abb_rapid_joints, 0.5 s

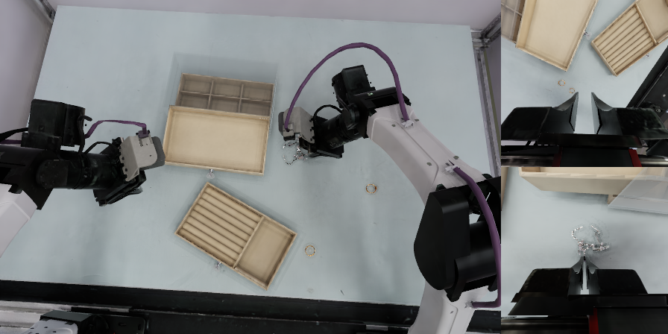R joints 16 128 95 -50 -33 -74, 403 -121 18, -5 54 -84, 100 5 -3, 4. L joints -4 84 63 -52 29 57, 287 229 126, 22 -50 -84, -91 -41 1, 26. Camera 147 1 753, 28 2 -96, 6 -100 0
T_ROB_R: MoveAbsJ [16.4,127.7,94.7,-49.8,-32.7,-73.7], vmax, fine, tool0;
T_ROB_R: g_MoveTo 4.2;
T_ROB_L: MoveAbsJ [-3.8,84.4,62.7,-52.0,28.9,57.3], vmax, fine, tool0;
T_ROB_L: g_MoveTo 26.2;

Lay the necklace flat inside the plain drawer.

T_ROB_R: MoveAbsJ [17.0,126.1,97.2,-52.9,-32.0,-73.0], vmax, fine, tool0;
T_ROB_R: g_MoveTo 0.8;
T_ROB_L: g_MoveTo 26.3;
